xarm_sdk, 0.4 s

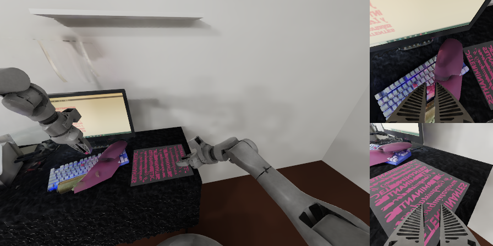R 478 48 19, 46 61 -64, 80 -60 0, 39. L 430 496 135, 36 -2 -93, -5 -100 0, 19. Base. Camera -118 24 608, 86 0 -51, 0 -100 0
right.set_servo_cartesian([477.8, 48.3, 18.9, 180.0, -50.1, 53.1])
right.set_gripper_position(277)
left.set_servo_cartesian([429.7, 496.4, 135.2, 179.7, -21.1, -2.8])
left.set_gripper_position(138)
base.move(0.0, 0.0, 0.0)

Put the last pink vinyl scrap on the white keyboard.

right.set_servo_cartesian([477.5, 46.9, 17.3, 180.1, -49.8, 52.8])
right.set_gripper_position(281)
left.set_servo_cartesian([405.9, 539.1, 119.4, 179.6, -19.7, 0.5])
left.set_gripper_position(119)
